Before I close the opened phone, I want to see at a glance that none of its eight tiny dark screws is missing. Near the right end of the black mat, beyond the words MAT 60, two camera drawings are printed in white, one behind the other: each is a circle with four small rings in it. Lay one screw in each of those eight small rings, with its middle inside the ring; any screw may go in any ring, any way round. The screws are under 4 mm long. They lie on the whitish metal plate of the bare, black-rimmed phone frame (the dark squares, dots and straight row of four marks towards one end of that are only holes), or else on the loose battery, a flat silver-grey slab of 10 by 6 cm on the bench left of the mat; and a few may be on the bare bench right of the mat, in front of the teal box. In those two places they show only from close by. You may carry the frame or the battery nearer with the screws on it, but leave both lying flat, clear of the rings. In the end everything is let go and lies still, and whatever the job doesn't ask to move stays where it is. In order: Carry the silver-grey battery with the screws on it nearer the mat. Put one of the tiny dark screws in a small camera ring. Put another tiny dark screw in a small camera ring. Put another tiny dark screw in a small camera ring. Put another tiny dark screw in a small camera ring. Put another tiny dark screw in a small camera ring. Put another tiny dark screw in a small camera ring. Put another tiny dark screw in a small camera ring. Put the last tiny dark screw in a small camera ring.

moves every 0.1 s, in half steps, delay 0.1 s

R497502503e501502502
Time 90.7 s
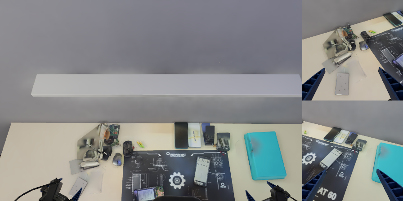C561 R610783294473558577594498534101e591757189 L406785299535558573591498458101e417761198

R486504513499496504500e506504508
R469508528500492508500e513508520
R453514540499488510500e518512530
R439518551498484514500e522516538
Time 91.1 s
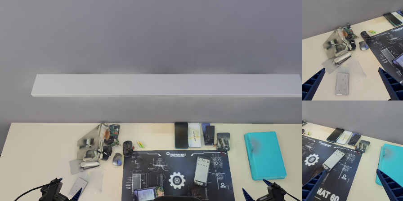C561 R606785297468557576593502537101e592758192 L406785299535558573591498458101e417761198

R424520559497482516500e527518550
R411520561495478515500e527518556
R397522559494474515500e531516565
R387524557492472514500e533514572
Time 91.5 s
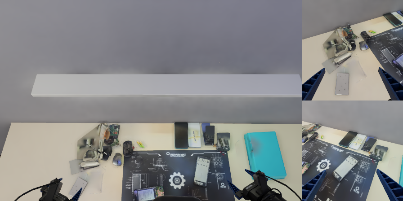C561 R590789308452555568586513549101e597761202 L406785299535558573591498458101e417761198

R381526550488470511500e531510578
R381528542486468506500e533504585
R385532531483468501500e530498588
R391538518482470497500e528492590
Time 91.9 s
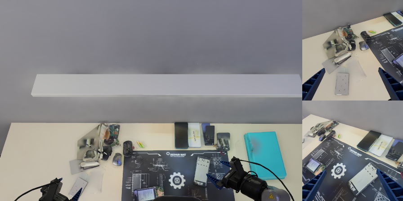C561 R566796317436557551573525564101e604763218 L406785299535558573591498458101e417761198

R402542509481470492500e526486589
R420550497479470486500e525478591
R442556491479474479500e524472588
R464560487480478475500e522466581
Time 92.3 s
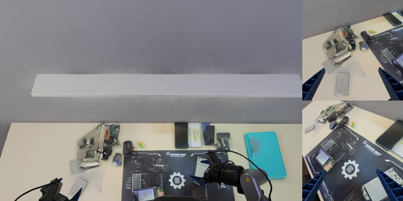C561 R548806318432568528561531573101e609760235 L406785299535558573591498458101e417761198

R486562483481480472500e519460578
R513562485483484466500e516454572
R537560486484490462500e514452565
R557556490486492463500e515450556
